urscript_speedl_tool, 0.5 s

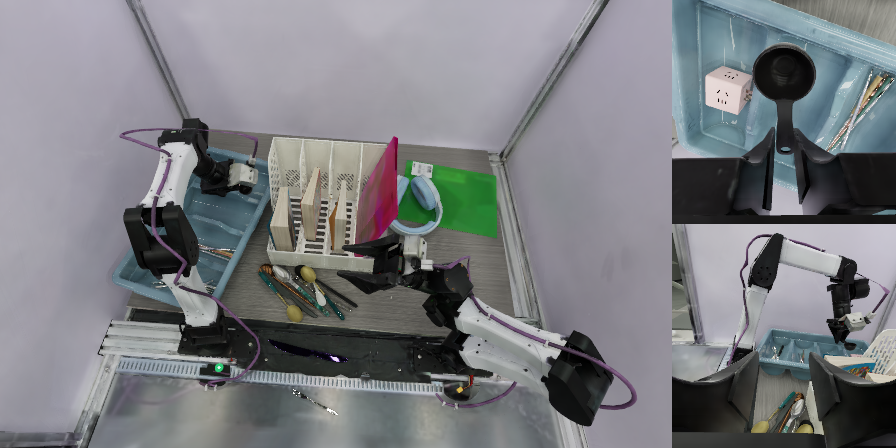R 32 648 302, -91 -39 12, 17 -8 98, 53. L -304 808 592, 33 93 19, 1 20 -98, 17. Camera 978, 1 86 51, 100 -2 0

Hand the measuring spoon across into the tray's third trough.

speedl(in_tool([0.000, 0.000, 0.000, 0.00, 0.00, 0.00]), a=5) # right
rq_move(102) # right
speedl(in_tool([-0.113, 0.002, 0.067, -0.33, -0.17, 0.18]), a=5) # left
rq_move(255) # left
